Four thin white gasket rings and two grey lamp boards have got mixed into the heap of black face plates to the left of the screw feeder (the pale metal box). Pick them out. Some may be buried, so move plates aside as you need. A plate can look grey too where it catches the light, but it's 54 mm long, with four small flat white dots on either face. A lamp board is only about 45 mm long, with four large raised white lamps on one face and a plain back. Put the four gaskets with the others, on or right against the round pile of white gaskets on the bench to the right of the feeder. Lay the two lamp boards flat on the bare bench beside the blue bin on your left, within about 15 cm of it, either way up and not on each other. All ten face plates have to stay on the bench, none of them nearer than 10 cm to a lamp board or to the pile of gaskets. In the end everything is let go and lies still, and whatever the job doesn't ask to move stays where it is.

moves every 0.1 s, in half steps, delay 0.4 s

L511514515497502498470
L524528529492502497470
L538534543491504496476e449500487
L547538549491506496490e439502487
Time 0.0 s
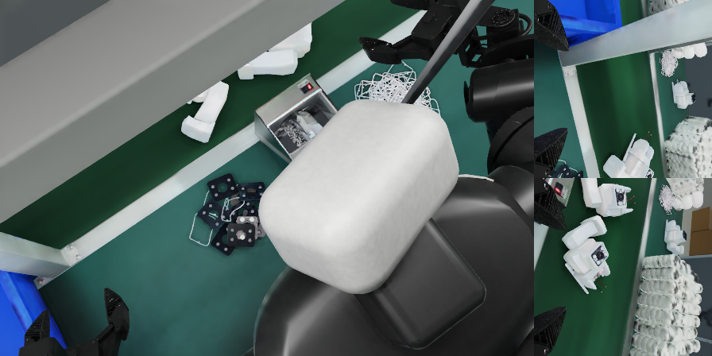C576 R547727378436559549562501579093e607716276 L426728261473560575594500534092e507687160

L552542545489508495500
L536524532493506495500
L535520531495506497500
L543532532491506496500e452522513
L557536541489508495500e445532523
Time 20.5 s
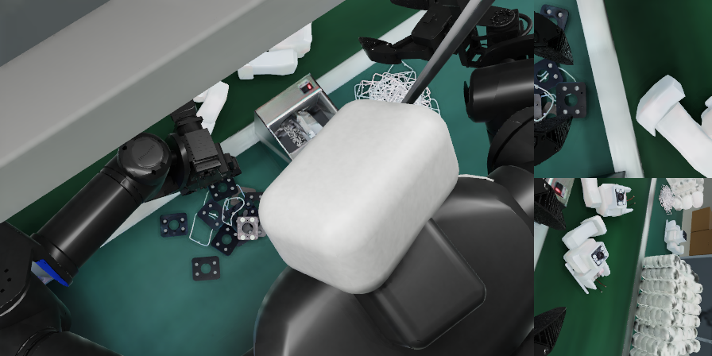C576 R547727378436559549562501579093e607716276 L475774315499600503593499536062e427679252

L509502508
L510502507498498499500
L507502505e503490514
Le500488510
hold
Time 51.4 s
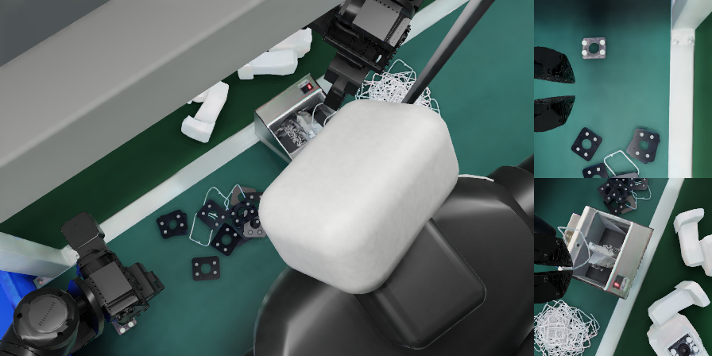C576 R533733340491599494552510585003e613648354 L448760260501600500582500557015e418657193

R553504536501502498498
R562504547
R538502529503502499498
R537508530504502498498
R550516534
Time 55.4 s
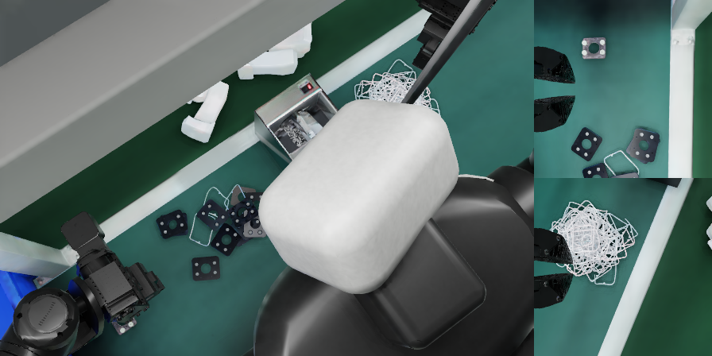C576 R578757370500600500553500585011e633651341 L448760260501600500582500557015e418658193

L527508528498502499540
L545512540498504496538
L549516546497504493520
L545516540497502493509
L541516543498502496500
L548516547498504496500
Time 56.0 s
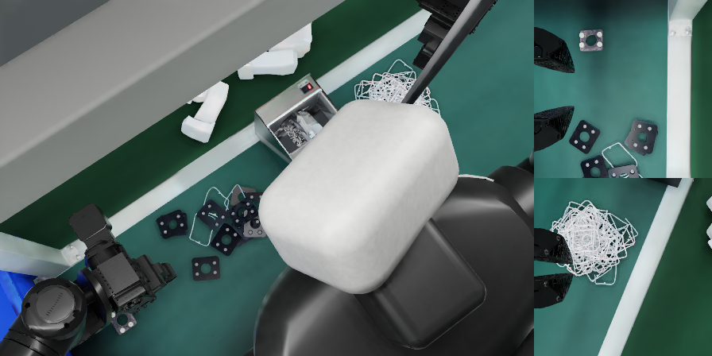C576 R578757370500600500553500585011e633651341 L450760263501600500583500556042e417659196

L550516547496504495500
L550518547496504495500
L551518549499504494500
L548516547497502493500
L546516546496502495500
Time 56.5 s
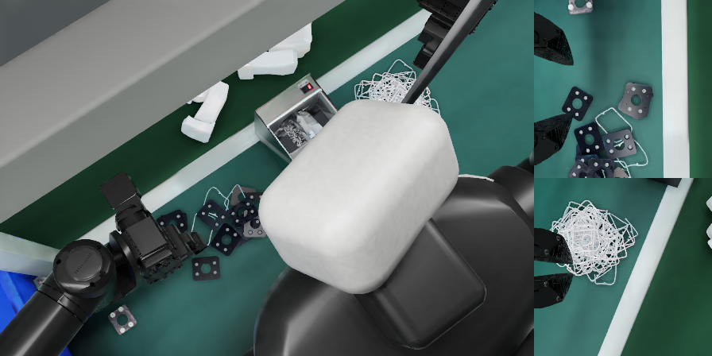C576 R578757370500600500553500585011e633651341 L463764276505600498584497554061e416670212

L548518550498504496500
L549516548498504496500
L528510526
L521508522498500499500
L523510523497500498500
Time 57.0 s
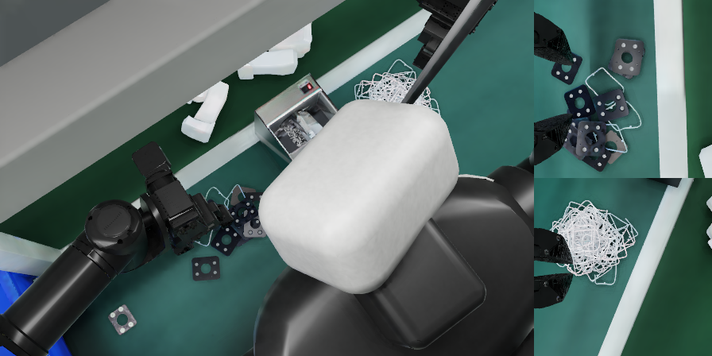C576 R578757370500600500553500585011e633651341 L475768289510599496585494552061e419678227

L526510525
L520508521498502499500
L516506516e507494529
L510506510e500488524
L506504509498502499500
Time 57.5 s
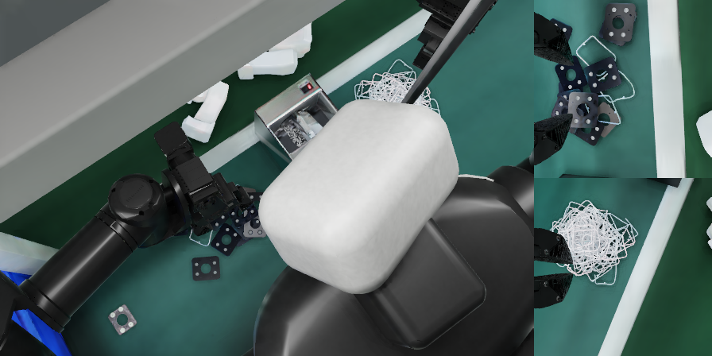C576 R578757370500600500553500585011e633651341 L483770297512599494586492551061e423682238

L507504507
L509504508
L510504507
L508504506
L508504506e501490516
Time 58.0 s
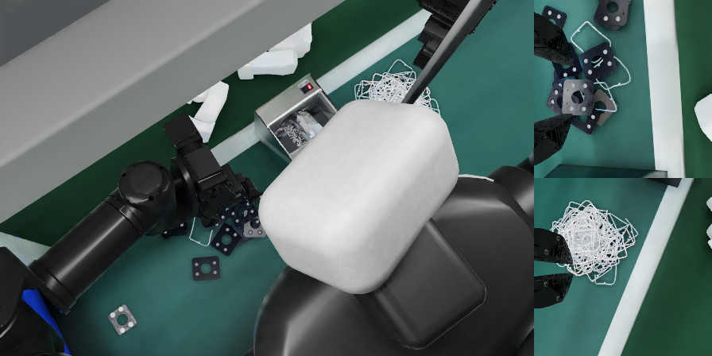C576 R578757370500600500553500585011e633651341 L486771300513599493586492550061e425681244

L505504503e499486516
hold
hold
hold
hold
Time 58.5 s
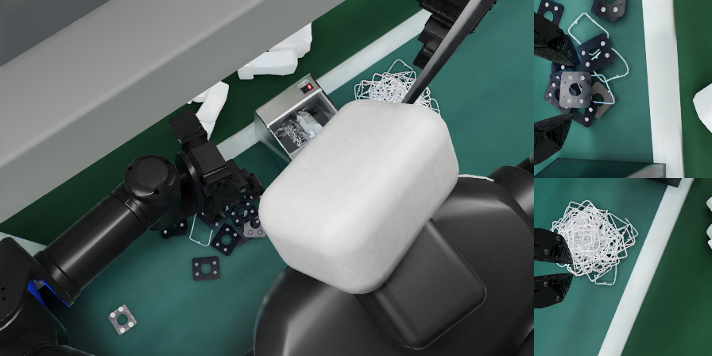C576 R578757370500600500553500585011e633651341 L488772302514599493586491550061e426681247

L504516498
L507532497
L506538495
L506534495
L502524497
L502514497
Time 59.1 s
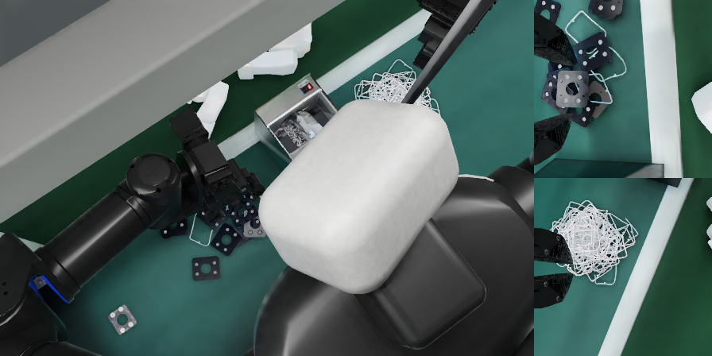C576 R578757370500600500553500585011e633651341 L488774302514599493586492550061e426681248

L501506498
hold
L500502500500500500481
L500502500500500500481
L501502498500500500485
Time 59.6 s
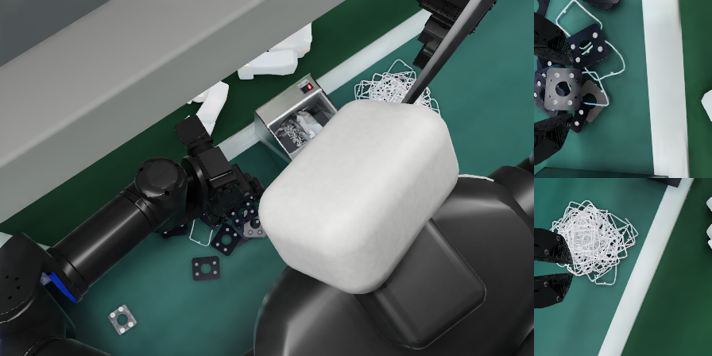C576 R578757370500600500553500585011e633651341 L489780302514599493586492550061e428683249

L501500498500502500490
L501500498500500500490
L500500500500500500490
L500480500
L498458499
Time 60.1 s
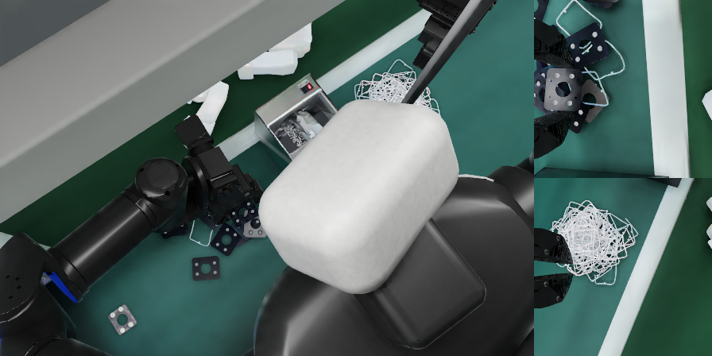C576 R578757370500600500553500585011e633651341 L489780302513599493586492550053e428683249

L498450503
L497454508
L499472504
L499488504
L499496502
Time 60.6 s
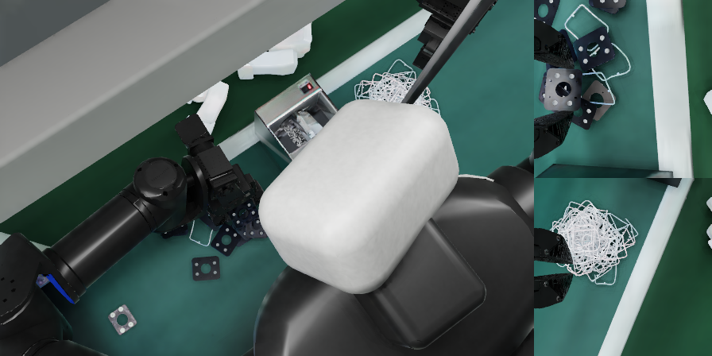C576 R578757370500600500553500585011e633651341 L490775301513599492587492549053e427682248

L498496503
L498496503
hold
hold
hold
hold
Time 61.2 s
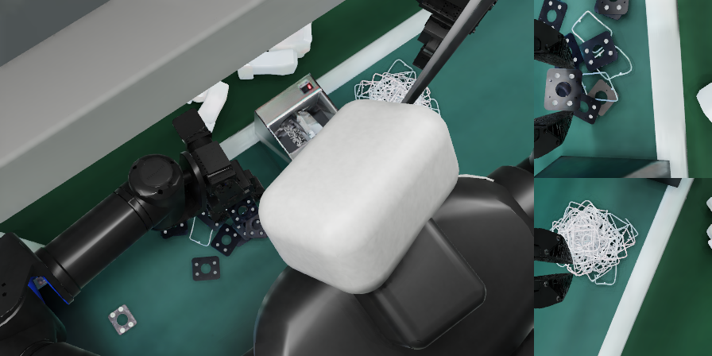C576 R578757370500600500553500585011e633651341 L490771301514599493587492549053e426680247

L495504479502502504490
L489508456504506508490
L487514433505508511490
L486514425507508512490
L487514423507510512490
L488514422505510511490
L488514422505508511490
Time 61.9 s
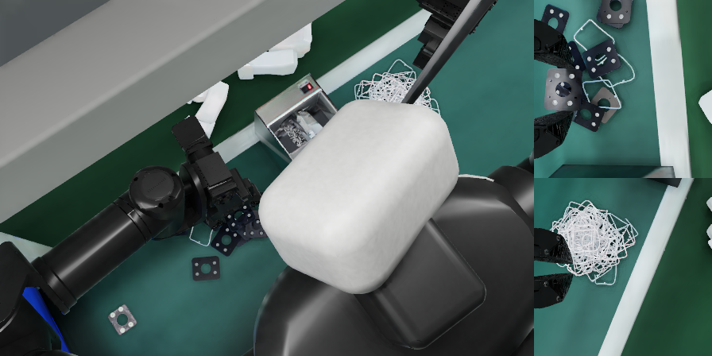C576 R578757370500600500553500585011e633651341 L487771297509600496588494547053e424680243

L487514421507508512490
L495510443503506507490
L495510443501506506490
L486512439507508512490e495492458
L490514426503506509490e497494454
